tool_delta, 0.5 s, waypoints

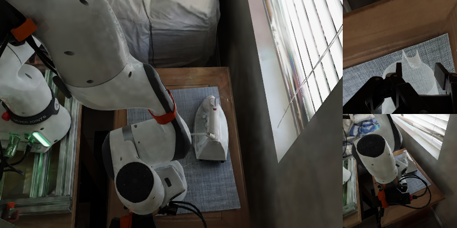R -48 932 238, 4 99 12, -96 1 28, 50. Camera 1036, 0 87 49, 100 0 0

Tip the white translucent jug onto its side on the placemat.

R507495526499500500496
